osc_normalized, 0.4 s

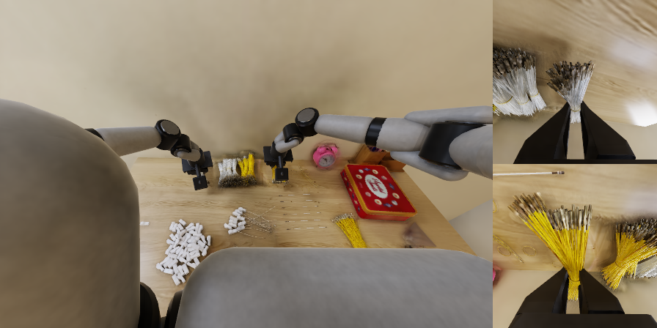R 530 -48 51, 20 2 -98, -4 100 2, 11. L 501 243 42, 23 6 -97, -29 96 -1, 14. Base. Camera 65 61 543, 70 0 -72, 1 -100 0

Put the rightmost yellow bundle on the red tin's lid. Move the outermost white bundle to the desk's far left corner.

[-0.120, -0.255, 0.097, -0.022, 0.000, -0.048, 0.88, -0.004, 0.173, 0.041, 0.005, -0.004, -0.040, 0.83, 0.000, 0.000, 0.000]
